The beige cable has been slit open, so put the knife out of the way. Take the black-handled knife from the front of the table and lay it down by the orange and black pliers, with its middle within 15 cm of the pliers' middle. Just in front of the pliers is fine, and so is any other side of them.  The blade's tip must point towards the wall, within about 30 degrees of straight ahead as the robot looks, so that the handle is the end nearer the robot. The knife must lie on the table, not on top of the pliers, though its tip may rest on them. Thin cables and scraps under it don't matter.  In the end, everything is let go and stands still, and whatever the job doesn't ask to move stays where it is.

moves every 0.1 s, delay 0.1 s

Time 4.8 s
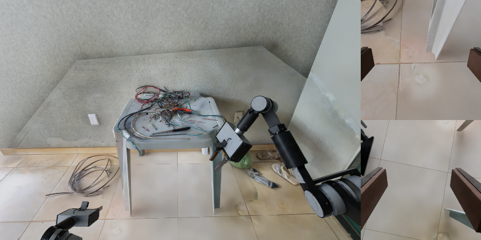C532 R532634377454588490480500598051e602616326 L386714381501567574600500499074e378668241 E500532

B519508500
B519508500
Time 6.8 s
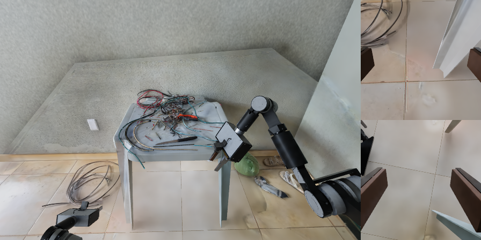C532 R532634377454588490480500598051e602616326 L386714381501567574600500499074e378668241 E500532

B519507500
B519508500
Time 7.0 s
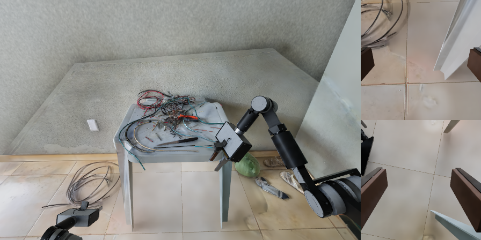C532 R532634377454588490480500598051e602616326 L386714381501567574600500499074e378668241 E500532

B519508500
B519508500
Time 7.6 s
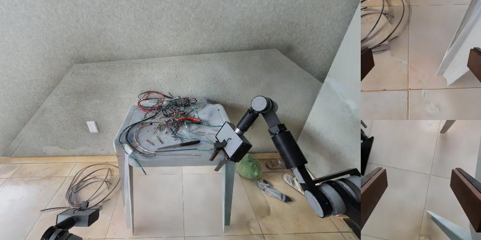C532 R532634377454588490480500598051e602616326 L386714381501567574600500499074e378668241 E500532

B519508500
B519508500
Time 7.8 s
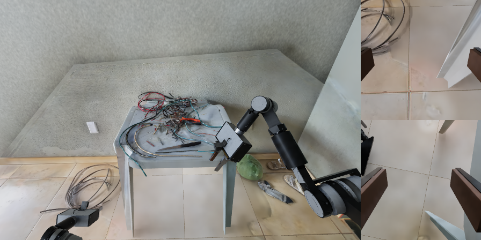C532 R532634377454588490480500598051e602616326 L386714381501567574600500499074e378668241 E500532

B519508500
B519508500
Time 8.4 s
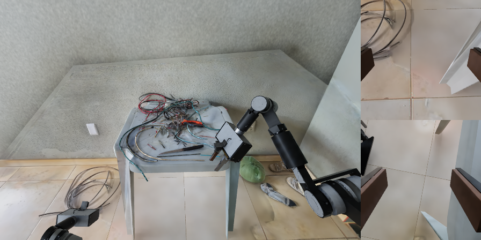C532 R532634377454588490480500598051e602616326 L386714381501567574600500499074e378668241 E500532

B520508500
B520508500
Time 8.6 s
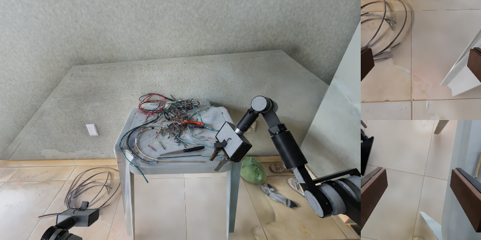C532 R532634377454588490480500598051e602616326 L386714381501567574600500499074e378668241 E500532

B520508500
B519508500
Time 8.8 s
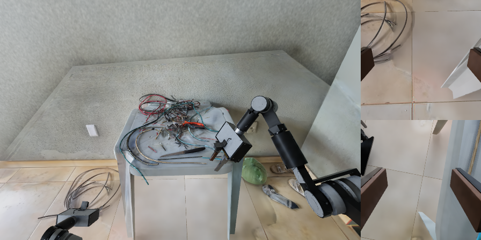C532 R532634377454588490480500598051e602616326 L386714381501567574600500499074e378668241 E500532

B519508500
B519508500
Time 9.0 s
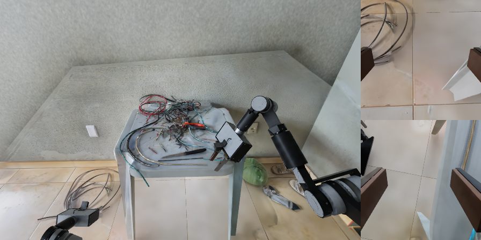C532 R532634377454588490480500598051e602616326 L386714381501567574600500499074e378668241 E500532

B519508500
B519508500
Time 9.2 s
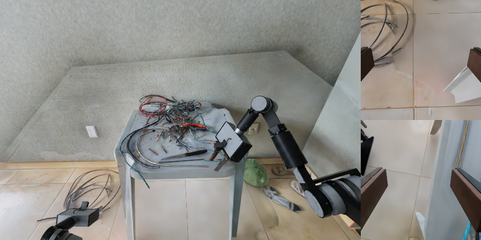C532 R532634377454588490480500598051e602616326 L386714381501567574600500499074e378668241 E500532

B519507500
B519507500
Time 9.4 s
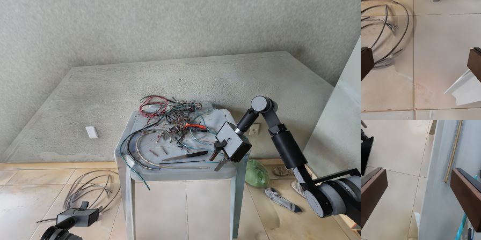C532 R532634377454588490480500598051e602616326 L386714381501567574600500499074e378668241 E500532

B520507500
B520508500
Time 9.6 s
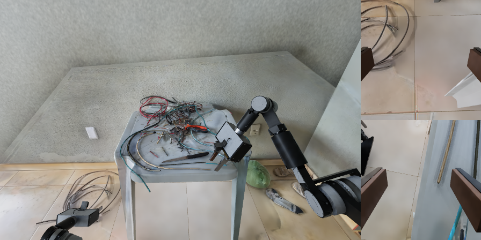C532 R532634377454588490480500598051e602616326 L386714381501567574600500499074e378668241 E500532

B520508500
B519508500
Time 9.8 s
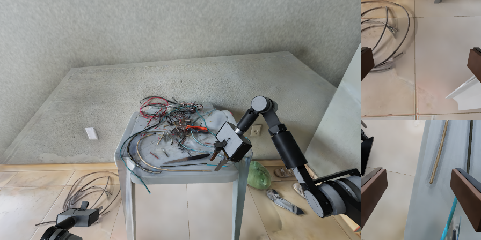C532 R532634377454588490480500598051e602616326 L386714381501567574600500499074e378668241 E500532

B519508500
B519508500
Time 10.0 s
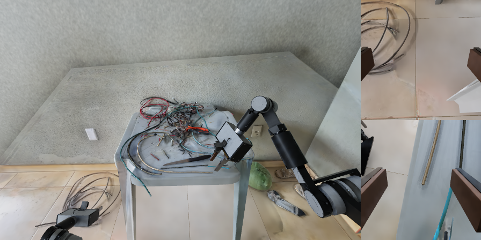C532 R532634377454588490480500598051e602616326 L386714381501567574600500499074e378668241 E500532

B519508500
B519508500
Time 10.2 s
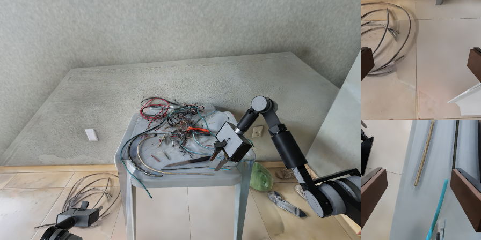C532 R532634377454588490480500598051e602616326 L386714381501567574600500499074e378668241 E500532

B520508500
B520508500
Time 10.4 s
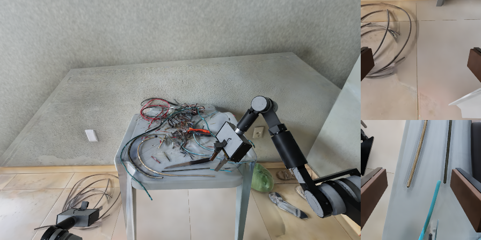C532 R532634377454588490480500598051e602616326 L386714381501567574600500499074e378668241 E500532

B520508500
B519508500
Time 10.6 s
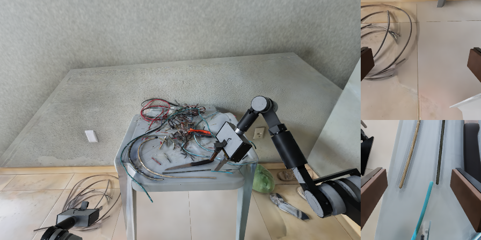C532 R532634377454588490480500598051e602616326 L386714381501567574600500499074e378668241 E500532

B519508500
B519508500
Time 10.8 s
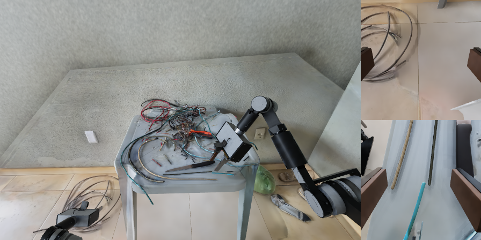C532 R532634377454588490480500598051e602616326 L386714381501567574600500499074e378668241 E500532

B519508500
B519508500
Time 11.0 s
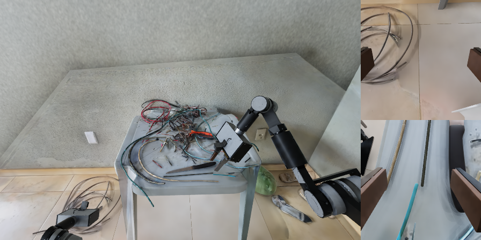C532 R532634377454588490480500598051e602616326 L386714381501567574600500499074e378668241 E500532

B519508500
B520508500
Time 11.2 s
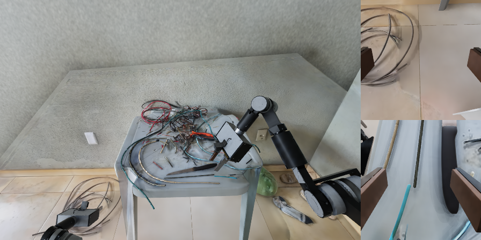C532 R532634377454588490480500598051e602616326 L386714381501567574600500499074e378668241 E500532

B520508500
B515506500
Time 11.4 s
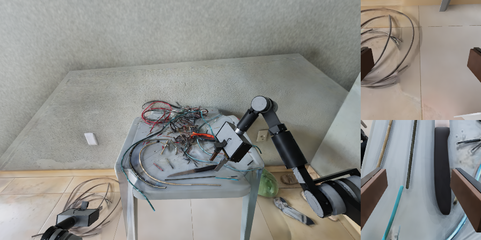C532 R532634377454588490480500598051e602616326 L386714381501567574600500499074e378668241 E500532

B510505500
B506503500
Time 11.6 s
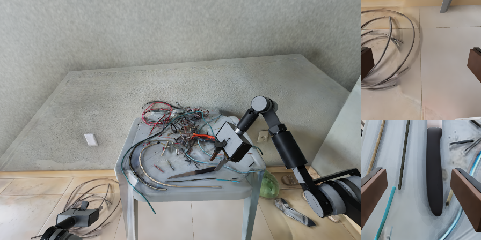C532 R532634377454588490480500598051e602616325 L386714381501567574600500499074e378668241 E500532

hold
hold
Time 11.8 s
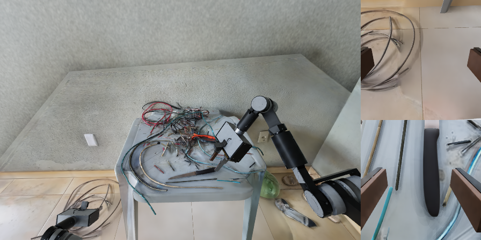C532 R532634377454588490480500598051e602616326 L386714381501567574600500499074e378668241 E500532

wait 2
R495510502500499500500e497502499
R486528507500497500500e492505497
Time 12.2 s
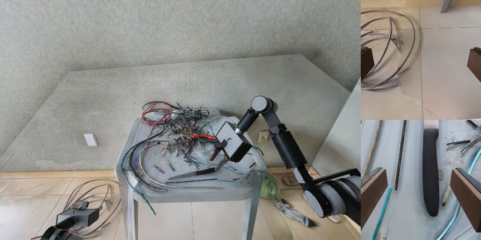C532 R532635377453588490479500598051e601616325 L386714381501567574600500499074e378668241 E500532

R485532506e491506496
R493516502e495503498
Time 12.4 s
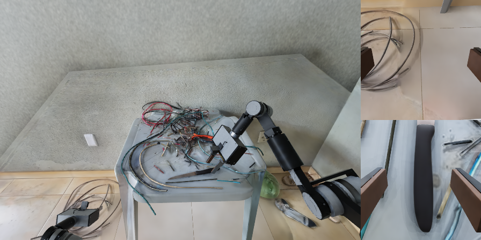C532 R529642379454588490477500597051e600617325 L386714381501567574600500499074e378668241 E500532

R498504500
hold
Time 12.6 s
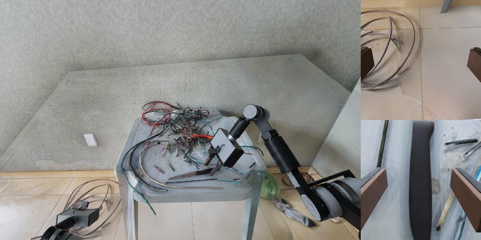C532 R528644379454588489477500597051e599618324 L386714381501567574600500499074e378668241 E500532

hold
hold
R500501500500499500480
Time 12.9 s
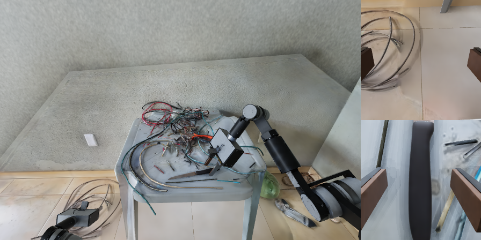C532 R528644379454588489477500597051e599618324 L386714381501567574600500499074e378668241 E500532

R500502500500499500480
R500502500500500500491
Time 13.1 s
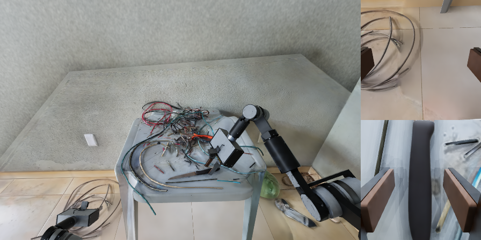C532 R528644379454588489476500597037e599618324 L386714381501567574600500499074e378668241 E500532

R500503500
R500502500e491504496
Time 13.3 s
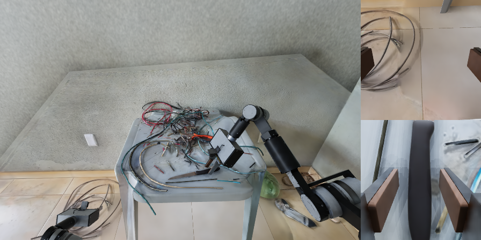C532 R527645379454588489477500597032e599618324 L386714381501567574600500499074e378668241 E500532

R500502500e489504496
R498502499
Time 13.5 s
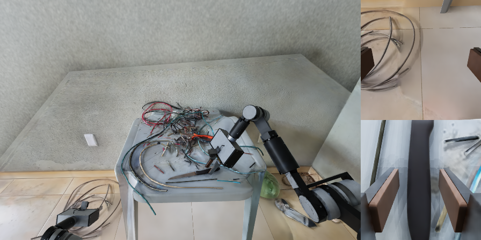C532 R528645379454588489477500597032e597619323 L386714381501567574600500499074e378668241 E500532

R499503500
R499503500
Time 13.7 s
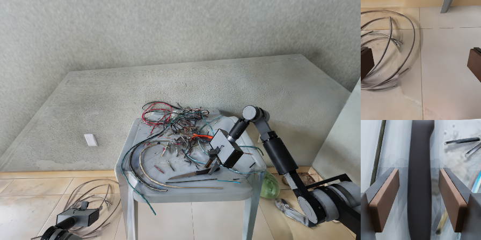C532 R527646379454588489477500597032e596620323 L386714381501567574600500499074e378668241 E500532

hold
R500501500500500500469
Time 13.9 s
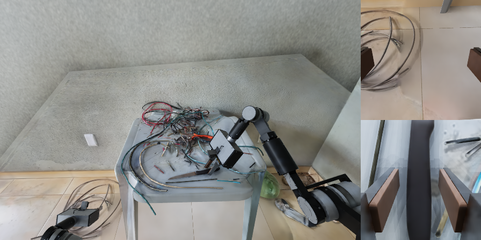C532 R527646379454588489477500597032e596620323 L386714381501567574600500499074e378668241 E500532

R500501500500500500469e494501498
R500500500500500500481e494501498
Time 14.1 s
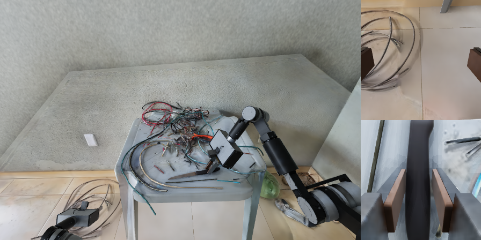C532 R527646379454588489477500597021e596620323 L386714381501567574600500499074e378668241 E500532

R500500500500500500481
R500501500500500500481
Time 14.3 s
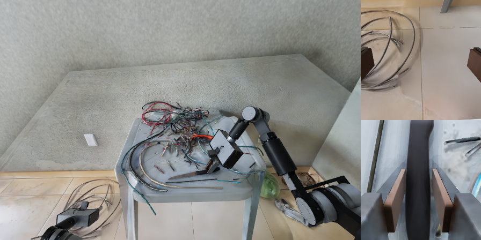C532 R527646379454588489477500597021e595620322 L386714381501567574600500499074e378668241 E500532

hold
hold
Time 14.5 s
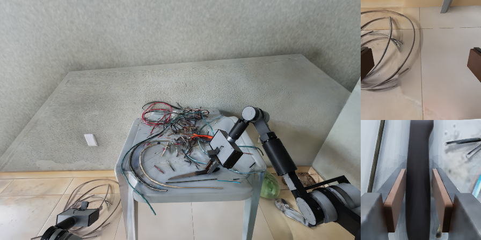C532 R527646379454588489477500597021e595620322 L386714381501567574600500499074e378668241 E500532

hold
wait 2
R502493503500507500490
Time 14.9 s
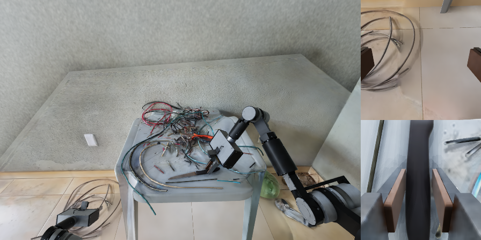C532 R527646379454588489477500597021e595620322 L386714381501567574600500499074e378668241 E500532

R504486506500513500490
R505488506500516500490
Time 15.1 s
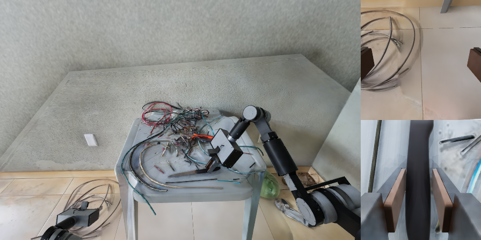C532 R528644380453588492484500599021e595621322 L386714381501567574600500499074e378668241 E500532

R505492506500518500490
R505493507500518500490
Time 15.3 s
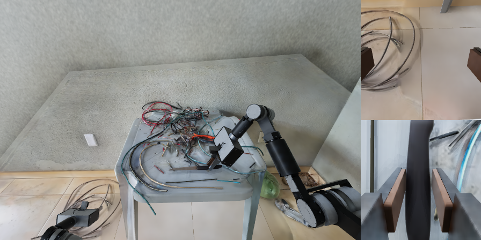C532 R529642382453588499497500600021e596622321 L386714381501567574600500499074e378668241 E500532

R505493507500518500490e492510492
R506494507500517500490e490510491
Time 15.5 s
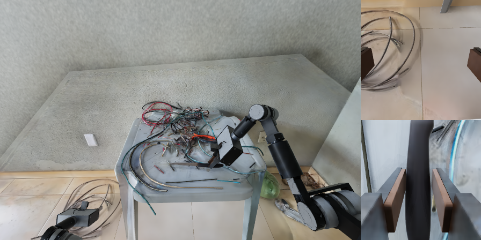C532 R530640383453588505512500599021e595624320 L386714381501567574600500499074e378668241 E500532

R505494506500517501490
R505493507500518501490
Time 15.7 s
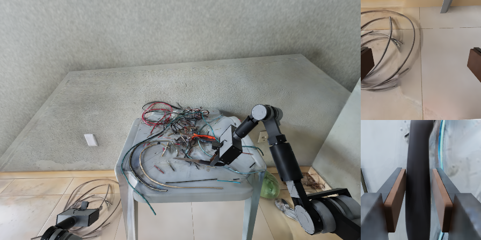C532 R531639385454588512525500597021e593626318 L386714381501567574600500499074e378668241 E500532

R505494507500518500490
R506494507500518500490
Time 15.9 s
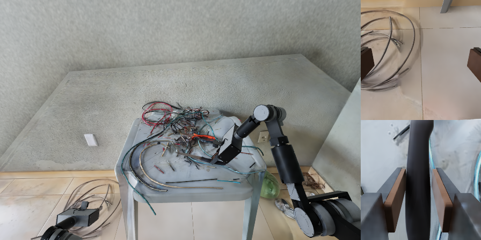C532 R533637387456588518538500592021e593627317 L386714381501567574600500499074e378668241 E500532

R506494507501518500490
R505494507501518500490
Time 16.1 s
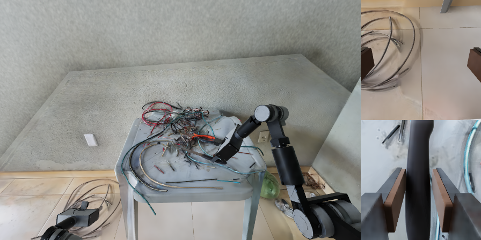C532 R534636388459588524551500586021e592628316 L386714381501567574600500499074e378668241 E500532

R505494507500517500490
R506494507500517500490
